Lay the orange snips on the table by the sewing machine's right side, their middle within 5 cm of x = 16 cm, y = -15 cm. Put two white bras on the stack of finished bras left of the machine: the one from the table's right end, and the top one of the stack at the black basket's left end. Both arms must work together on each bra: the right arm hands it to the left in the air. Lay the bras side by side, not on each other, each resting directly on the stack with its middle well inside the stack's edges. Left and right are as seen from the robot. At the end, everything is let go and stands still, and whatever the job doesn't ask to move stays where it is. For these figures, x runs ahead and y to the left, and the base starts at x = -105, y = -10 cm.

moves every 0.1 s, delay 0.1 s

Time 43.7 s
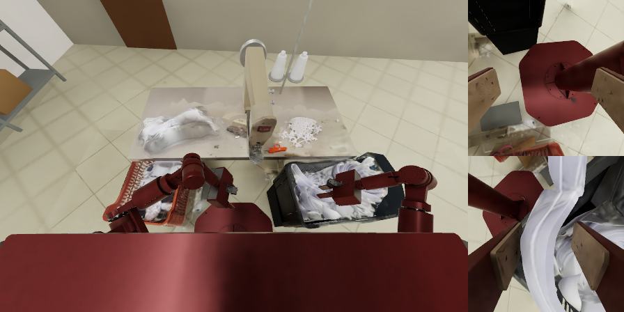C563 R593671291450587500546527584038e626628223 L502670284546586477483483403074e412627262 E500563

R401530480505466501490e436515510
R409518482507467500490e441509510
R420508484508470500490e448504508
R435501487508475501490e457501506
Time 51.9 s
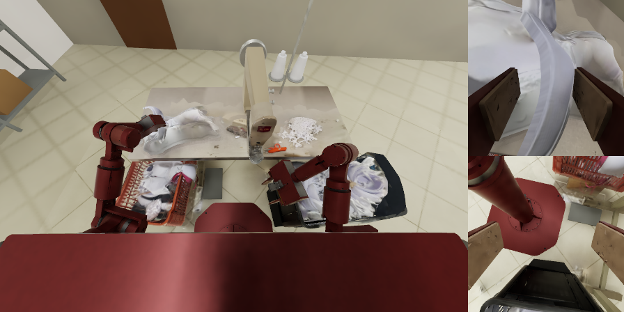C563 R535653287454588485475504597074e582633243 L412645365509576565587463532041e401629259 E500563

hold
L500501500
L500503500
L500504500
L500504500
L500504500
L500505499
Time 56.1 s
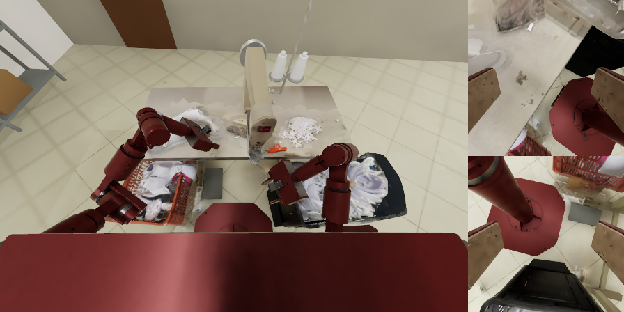C563 R535653287454588485475504597074e582633243 L483644338554582520550488414074e401619278 E500563

L554533412499541503500e515497503
L539530418498535503500e514498502
L525525432498528502500e512498501
L515517449498521500500e508499501
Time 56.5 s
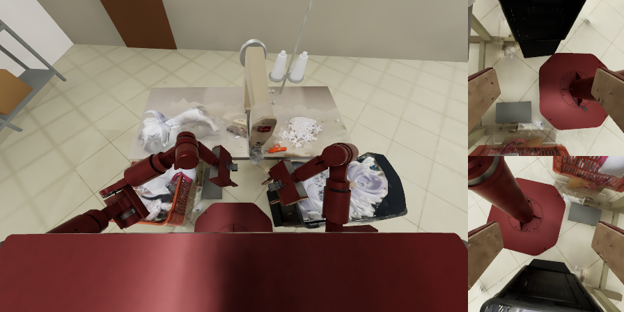C563 R535653287454588485475504597074e582633243 L505658302552585486493488401074e407618279 E500563

L507510471499512500500e504499500
L502504490500504500500e502500500
hold
hold
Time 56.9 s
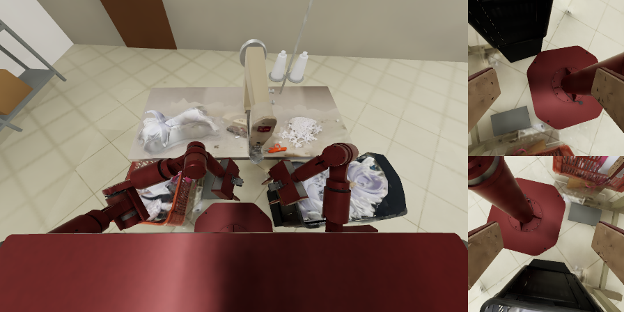C563 R535653287454588485475504597074e582633243 L508662291549584478478487403074e409618279 E500563

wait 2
R507503500500500498500e509501503
R527511501499501493500e532504509
R550518501497502487500e558503516
R567521498496503482500e574498519
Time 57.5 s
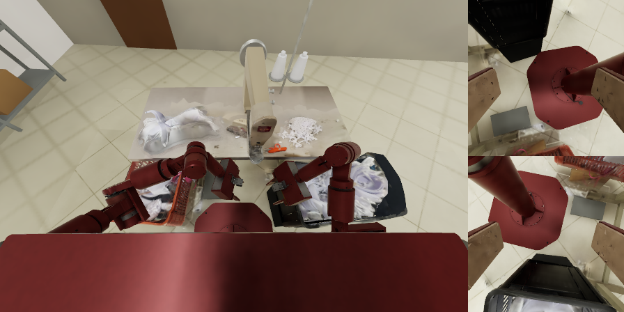C563 R543656286461591484477507597074e592633245 L508662291549584478478487403074e409618279 E500563

R574520495495504481500e577491516
R568515494494505483500e566487511
R545508495496504489500e541489506
R517502498499501496500e516495501
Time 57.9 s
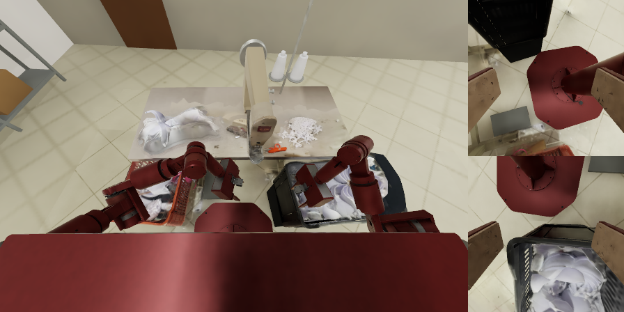C563 R571663284483596478487520597074e619630252 L508662291549584478478487403074e409618279 E500563

R503500500
hold
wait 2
R504506502499501499500e502500498
R514520507498504496500e505500496
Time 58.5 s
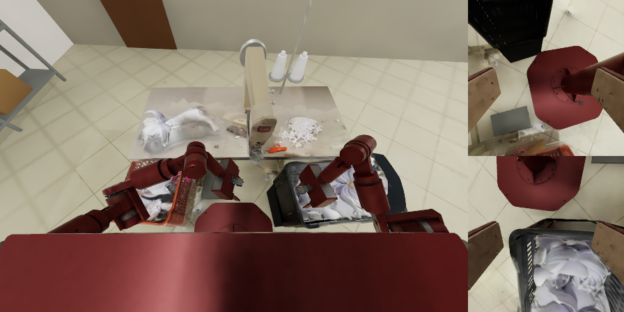C563 R574664284485596478488521597074e623629252 L508662291549584478478487403074e409618279 E500563

R528539511497507492500e509499492
R545555510495508487500e513498490
R563564505494507482500e514497490
R577565497494506480500e515497488
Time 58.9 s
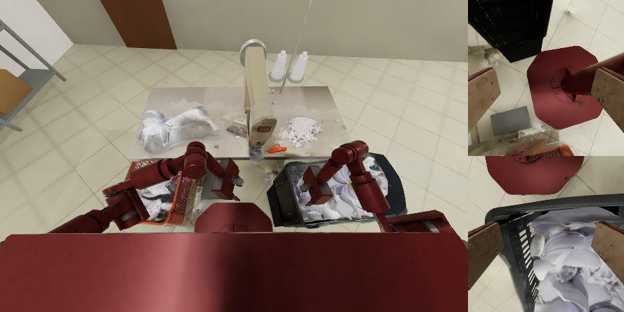C563 R589683289498596473501527596074e627628249 L508662291549584478478487403074e409618279 E500563

R584560488494503480500e515497488
R582549481494501481500e513497489
R568534480494500484500e510497492
R541518486496499490500e506498496
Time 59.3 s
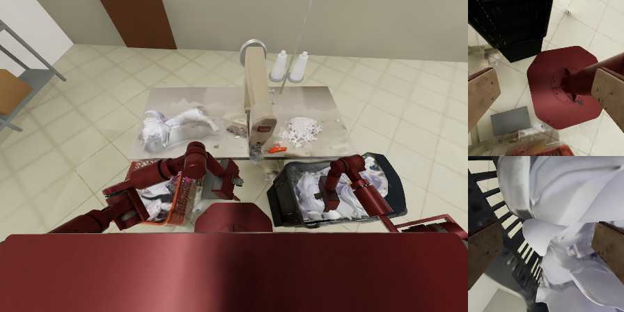C563 R624706283524590465514533593074e632627244 L508662291549584478478487403074e409618279 E500563

R515505494499499497500e503499498
R502501499
hold
hold
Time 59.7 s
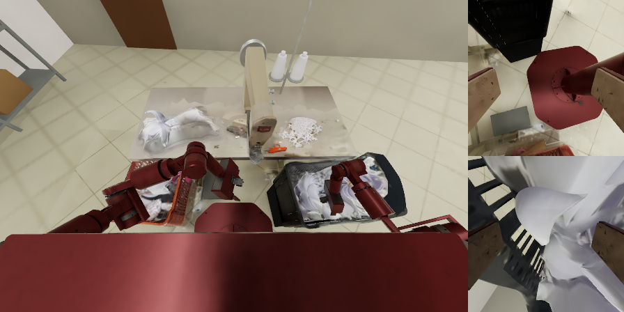C563 R631709281530588463515534593074e634627243 L508662291549584478478487403074e409618279 E500563

hold
R500501500
R500503499499501500500
R500503499
R500503499
R501504499499500501500
R500504499
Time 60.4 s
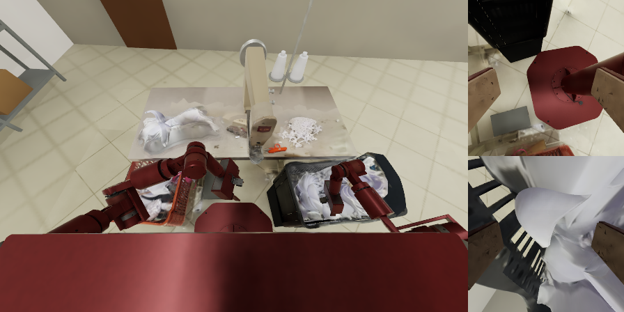C563 R632711280529588462516535592074e633627243 L508662291549584478478487403074e409618279 E500563

R500503499
R500503499
R500504499499500500500
R500504499
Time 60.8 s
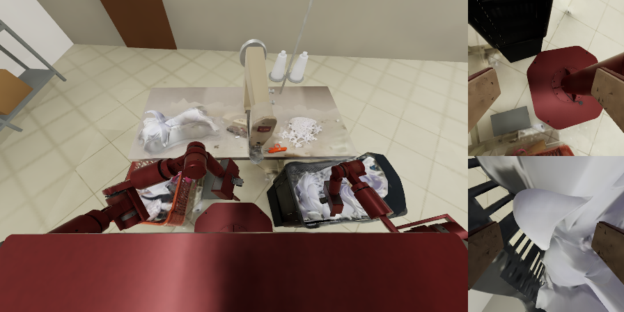C563 R632712280529587461516536592074e633627244 L508662291549584478478487403074e409618279 E500563

R500503499499501501500
R500503499
R500504499
R500504498
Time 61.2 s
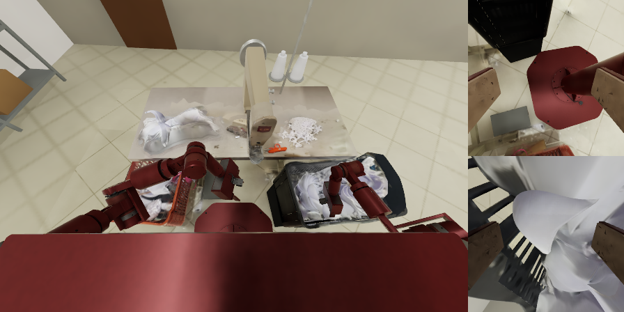C563 R632713279528587460516537591074e633627244 L508662291549584478478487403074e409618279 E500563

R500503499499500501500
R500503499
R500504499
R500503499499500500500
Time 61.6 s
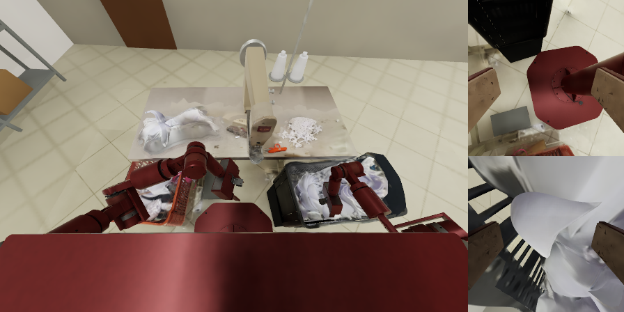C563 R632715279527587459516538591074e632627244 L508662291549584478478487403074e409618279 E500563

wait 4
R500501499
R500502498
R500503497
R500503497
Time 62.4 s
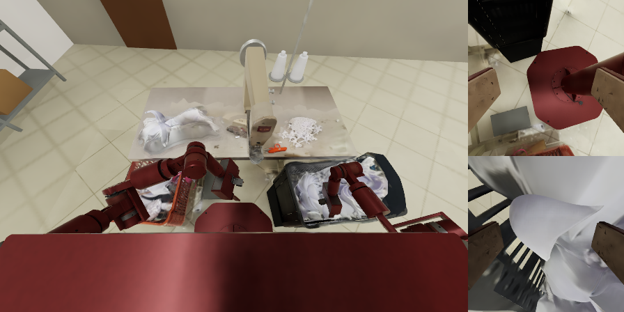C563 R632716278527587458516539591074e632627245 L508662291549584478478487403074e409618279 E500563

R500503497
R500503497
R500502498
R500502497
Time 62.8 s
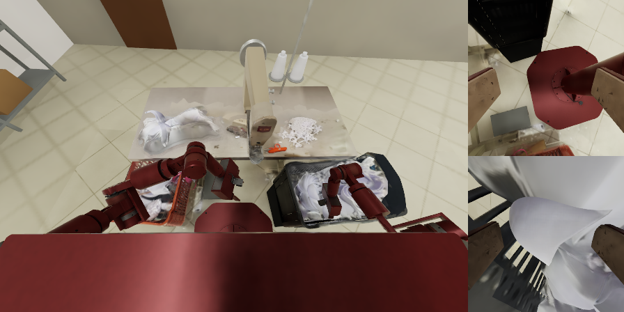C563 R632717277527587458516539591074e632628244 L508662291549584478478487403074e409618279 E500563

R500503497
R500503498
R500503498
R500503498
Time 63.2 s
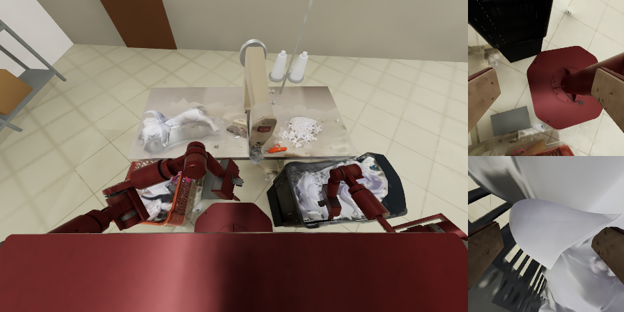C563 R632718277527587458515539591074e632628244 L508662291549584478478487403074e409618279 E500563

R501503498
R501504499
R500504499
R500503498
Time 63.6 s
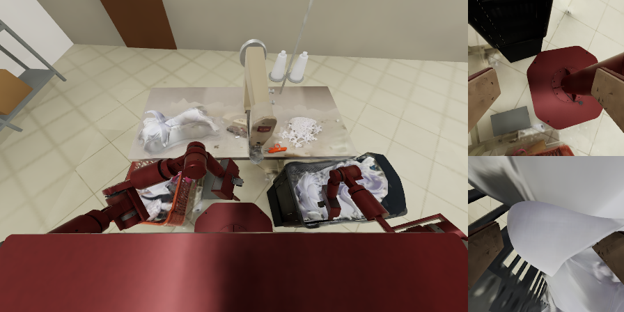C563 R632719276526587458516539591074e631628243 L508662291549584478478487403074e409618279 E500563

R500502499
hold
hold
hold
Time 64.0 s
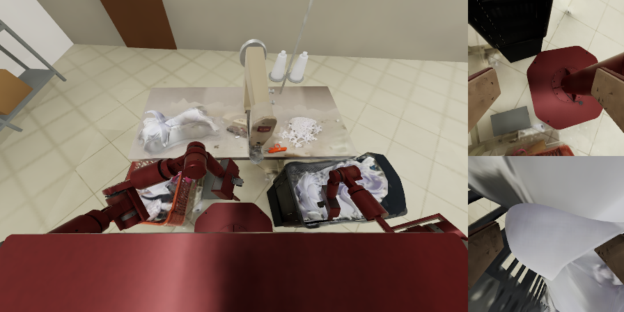C563 R632720276527587458516539591074e631628243 L508662291549584478478487403074e409618279 E500563

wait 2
R500499500500500500460
R500498500500500500460
R500499500500500500460
R500500500500500500460
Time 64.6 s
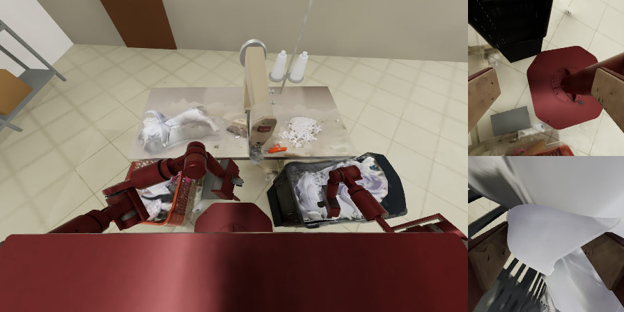C563 R632720276527587459516538591055e631628243 L508662291549584478478487403074e409618279 E500563

R500500500500500500460
R500500500500500500460
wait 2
R497487502
R495475503
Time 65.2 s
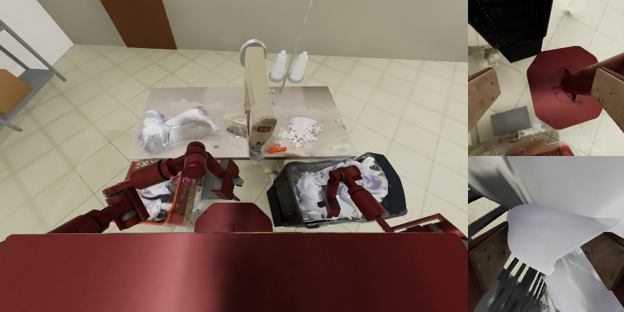C563 R631719276527587459515539591054e632628243 L508662291549584478478487403074e409618279 E500563

R495461503
R495450504
R496448503
R495447503
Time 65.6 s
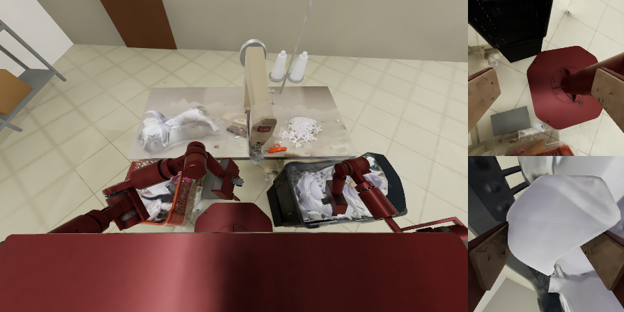C563 R629700277527587458515539591054e635626243 L508662291549584478478487403074e409618279 E500563

R492450503
R488454504
R486467509503493501490
R486480515507487502490
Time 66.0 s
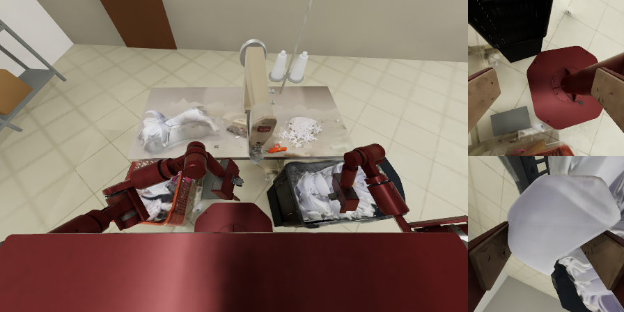C563 R625680279528587460513538591054e638624246 L508662291549584478478487403074e409618279 E500563

R488486514508486502490
R491488511507485502490
R495494506504492501490
hold
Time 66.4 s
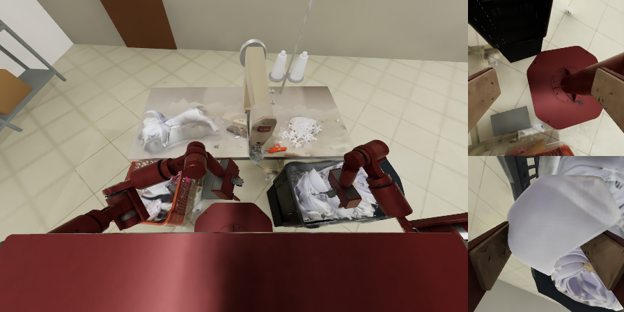C563 R620674284531591475494529596054e638623247 L508662291549584478478487403074e409618279 E500563

hold
hold
R495504499500497500490e496502499
R478511498502491499490e485509497
R457518496504483499490e472515494
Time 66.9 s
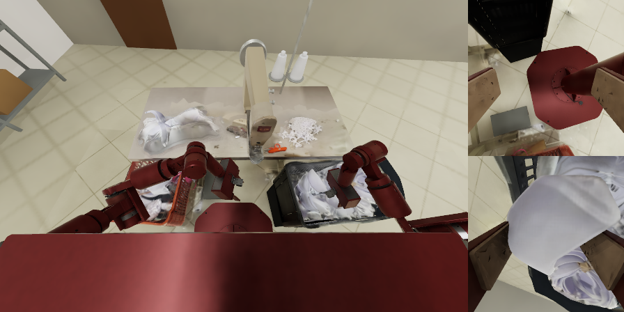C563 R618675284533592477490527596054e636625247 L508662291549584478478487403074e409618279 E500563

R437520495507477500490e461519490
R421516493510473502490e453520486
R411507492512472505490e450518483
R408496491514474507490e451514482
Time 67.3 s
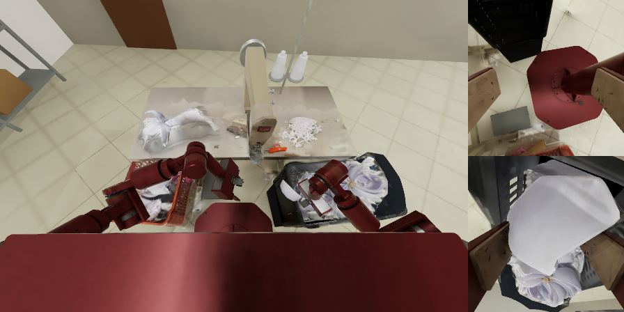C563 R589682282535594502455515588054e620632242 L508662291549584478478487403074e409618279 E500563

R414487490514477508490e455509483
R431484491511483507490e464505486
R459488494507491505490e479502492
R484495497502496502490e493501497
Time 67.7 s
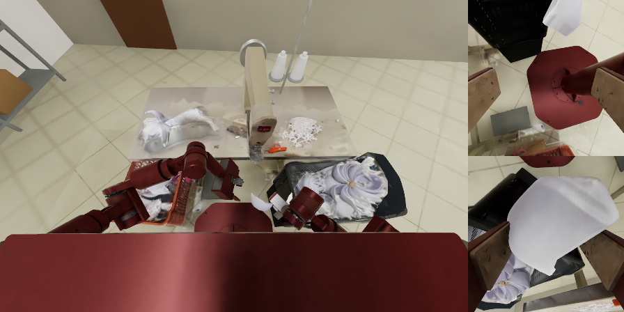C563 R557677279521594528431495572053e603636236 L508662291549584478478487403074e409618279 E500563

R498499499
hold
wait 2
R492505508501498500490e498500504
R476516524504493501490e493500514
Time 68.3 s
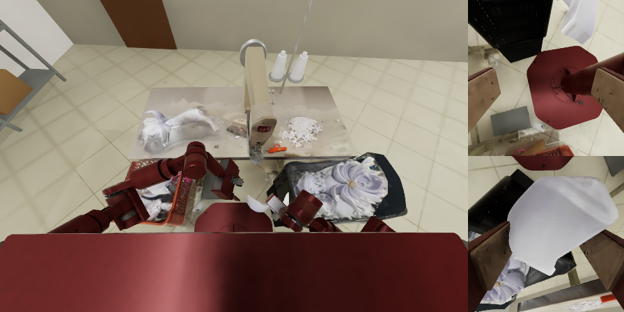C563 R554677279520594529429493570053e601636236 L508662291549584478478487403074e409618279 E500563

R466522534505490502490e491499520
R474517527504492501490e492499517
R489507511502497501490e497499507
R498501502
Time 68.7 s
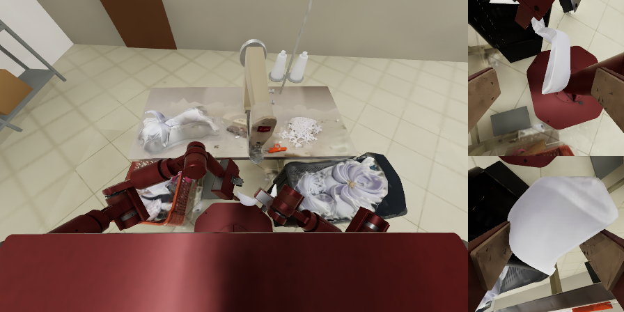C563 R543684289515592536422488561053e598636242 L508662291549584478478487403074e409618279 E500563

hold
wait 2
R494500502501505502490
R488499504502509505490
R487498503503508505490
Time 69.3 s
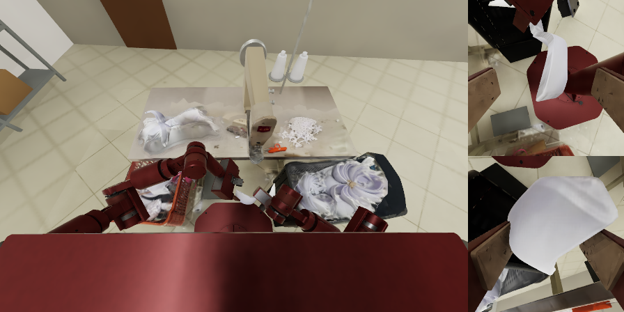C563 R541684290514592537425485565053e597636242 L508662291549584478478487403074e409618279 E500563

R484490505502508504490
R479481507502508505490
R482480506502504503490e478498500
R488483505e482498503
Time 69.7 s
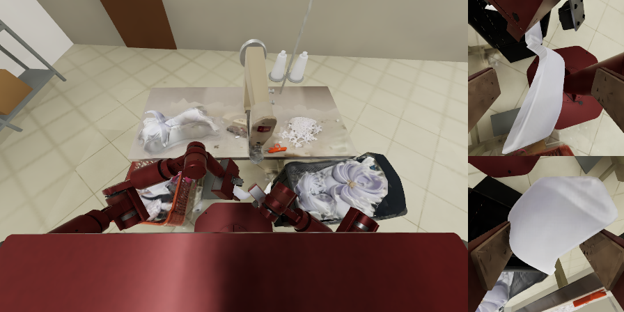C563 R534679292512591539434478572053e589635241 L508662291549584478478487403074e409618279 E500563

R494491503
R498497501
R500500500
hold
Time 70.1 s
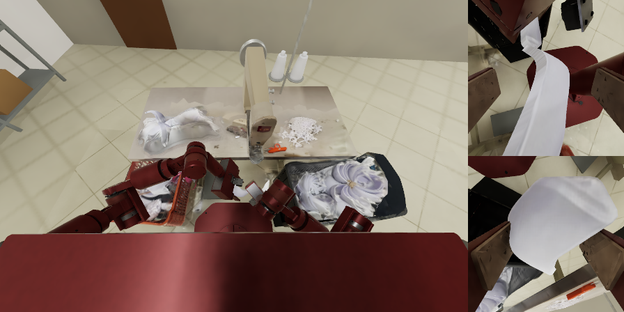C563 R532676293512591539435478572053e585635242 L508662291549584478478487403074e409618279 E500563

hold
L500500500500500500460
L500500500500500500460
L500500500500500500460
L500500500500500500462
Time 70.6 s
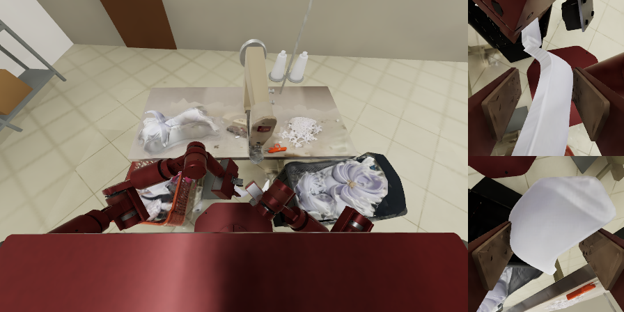C563 R532676293512591539434478572052e585635242 L508662291549584478478487403035e409618279 E500563

L500500499500500500470
L500500500500500500471
L500500500500500500471
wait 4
R500500500500500500523
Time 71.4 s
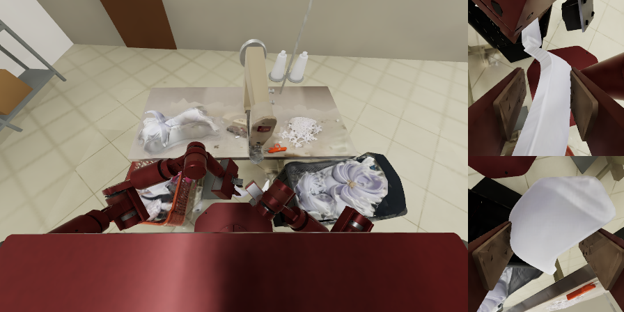C563 R531676293512591539435478572052e585635242 L508662291549584478478487403031e409618279 E500563

R500500500500500500523
R500500500499500500512
hold
hold
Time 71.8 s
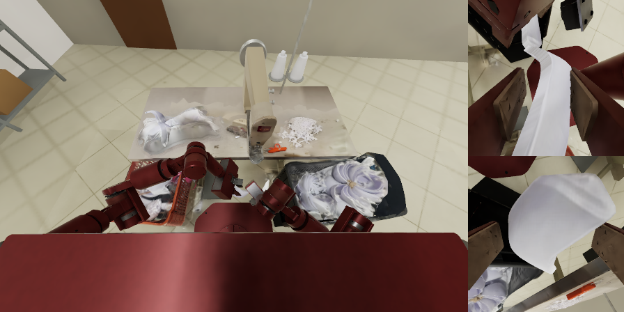C563 R532676294512591539435478572074e585635242 L508662291549584478478487403031e409618279 E500563

hold
R500490497
R500481493501500499500
R505476497503501498500
R510474502503501497500
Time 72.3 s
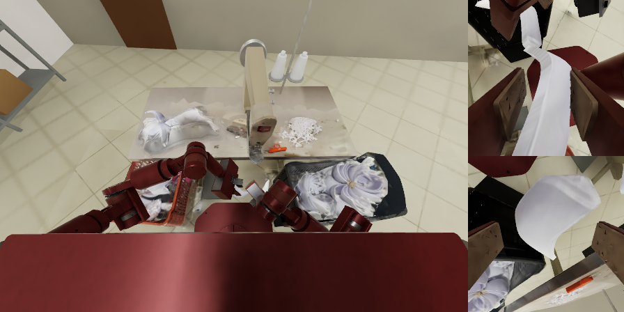C563 R532670292513591540435478572074e584635243 L508662291549584478478487403031e409618279 E500563

R514477505503501496500
R515480508504502495500
R508489505502501497500
R501498501
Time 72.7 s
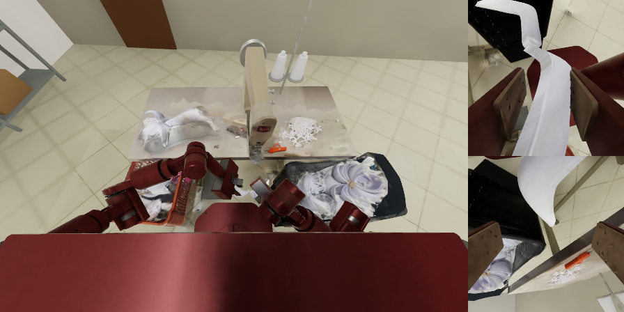C563 R538661294519588544435478573074e583634247 L508662291549584478478487403031e409618279 E500563

hold
hold
L484487506500498500490
L467474512500496499490
L461471514500496499490
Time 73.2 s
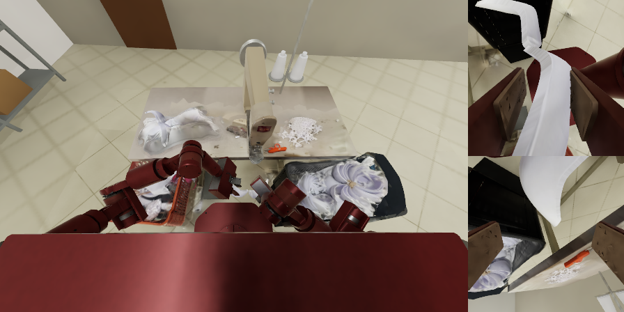C563 R538661295520588544435478572074e583634247 L504658292550584478480487403031e406618279 E500563

L462471514501496499490
L463471514501496499490
L462471514500496499490
L462470514500496498490
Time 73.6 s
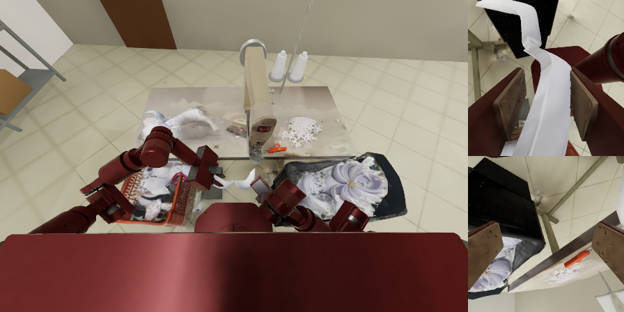C563 R538661294519588544435478572074e583634247 L487645298553583482485488402031e392615281 E500563

L463470514501496498490
L463470514501495499490
L462470514501495499490
L468475512501496499490
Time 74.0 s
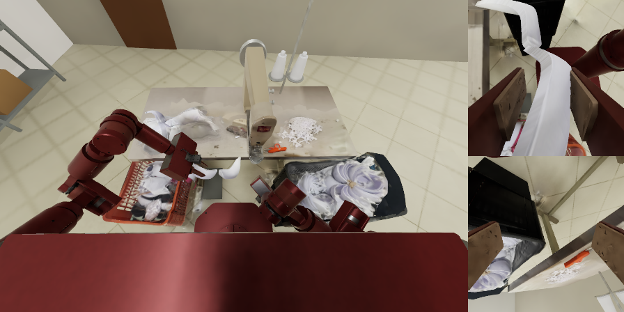C563 R538661294519588544435478572074e583634247 L471631304556582486492489401031e381611282 E500563

L474479509500496499490
L486489505
L497498502e501502498
Le503503498
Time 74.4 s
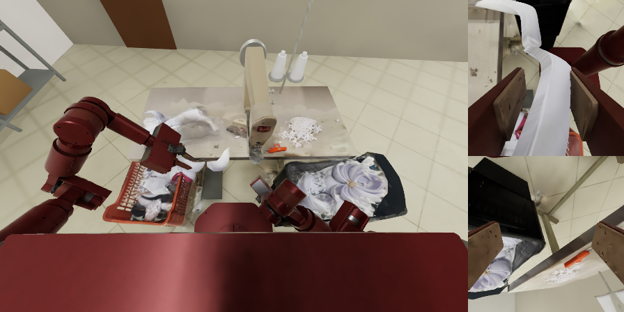C563 R538661294519588544435478572074e583634247 L462624307557581489496490401031e374608282 E500563

hold
hold
hold
L500501501500499500490e500501499
L502503506500496500490e501503497
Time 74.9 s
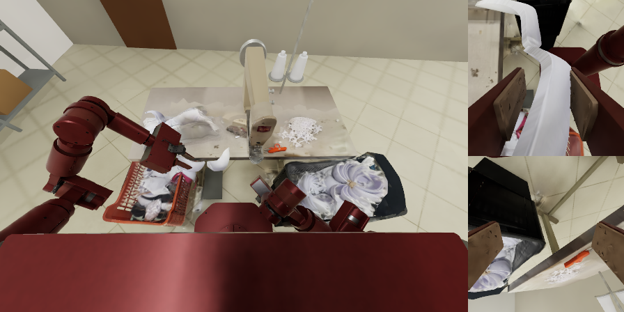C563 R538661294519588544435478572074e583634247 L462624307557581490496490401031e375609282 E500563

L504505514500491499490e503505496
L505506521500486499490e504507493
L506508526500482498490e505509492
L506510531500480498490e506511490
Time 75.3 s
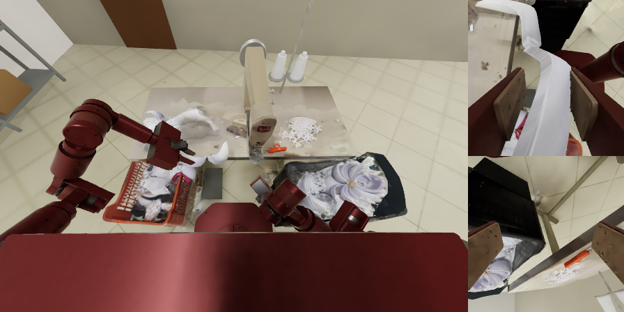C563 R538661294519588544435478572074e583634247 L463626314559581499513490401030e376611280 E500563

L504511535501477497490e508512489
L502510537501475496490e508513486
L499510539501474496490e509513486
L496509540502473495490e510513485
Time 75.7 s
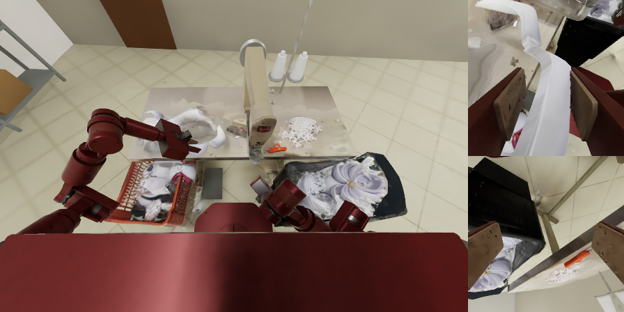C563 R538661294519588544435478572074e583634247 L464631330559578522547489413030e379616275 E500563

L493507539503473494490e510514483
L491506537504474494490e511513482
L488504534505475494490e511513482
L486502531506476493490e510512481
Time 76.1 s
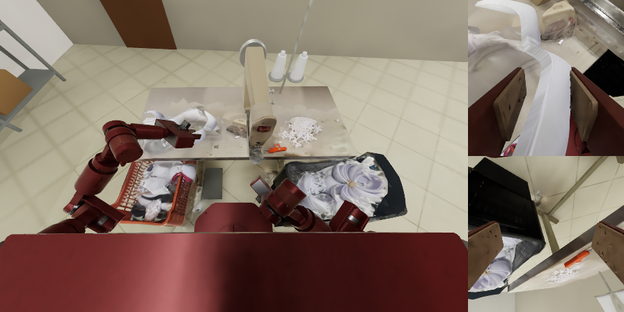C563 R538661294519588544435478572074e583634247 L461633347551571549578487438030e383622268 E500563

L486500527506478493490e510511481
L486499522506480493490e510510481
L486497518507482493490e509509481
L487495515508485494490e509508482
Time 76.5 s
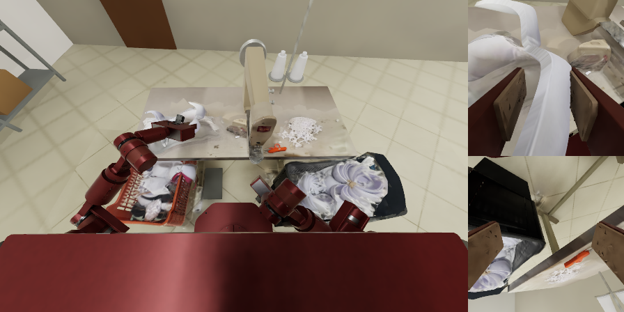C563 R538661294519588544435478572074e583634247 L454632359538560571592482466030e388626260 E500563

L489494511507487495490e509507484
L491495507506489495490e508506486
L493495505506492496490e506505487
L495495503505494497490e505503490
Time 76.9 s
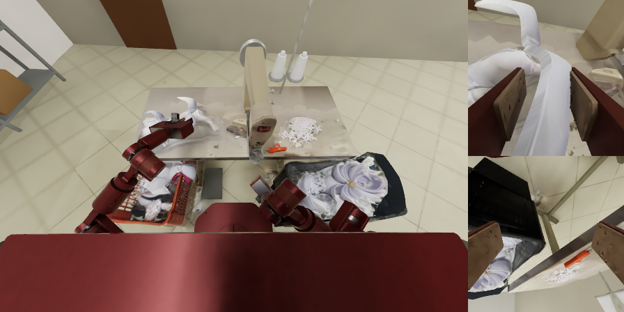C563 R538661294519588544435478572074e583634247 L450630363528549583595477481030e391629253 E500563

L497496502503496498490e504502493
L498498501502498499490e502501496
Le500501498
hold
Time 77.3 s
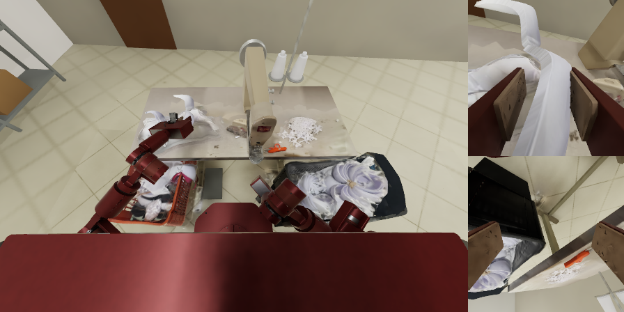C563 R538661294519588544435478572074e583634247 L449629364525544586596475485030e393630250 E500563

hold
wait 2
L499503502500498500490e502500500
L496509507500494498490e506501500
L494515513500491497490e509501500
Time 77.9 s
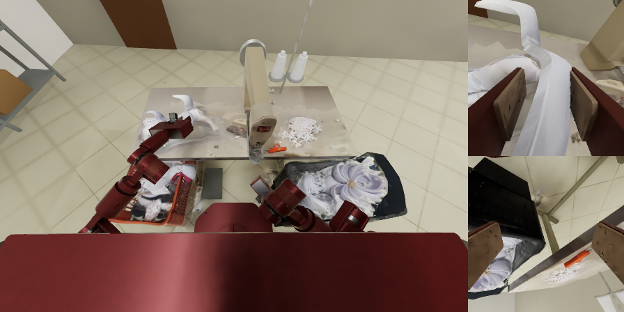C563 R538661294519588544435478572074e583634247 L447630365523544587596474488030e393630250 E500563

L494520515500489497490e512501500
L495522515501489497490e513501500
L497522513502490497490e513501499
L500520510503492498490e512501499
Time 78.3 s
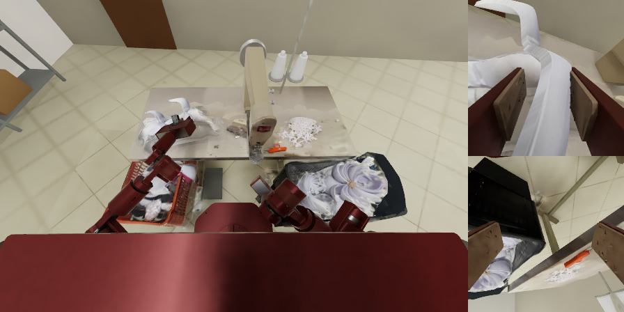C563 R538661294519588544435478572074e583634247 L445638371510542590595468504030e398631250 E500563

L502516507502494499490e510501500
L502510503501497499490e506500500
L502503501e502500500
hold
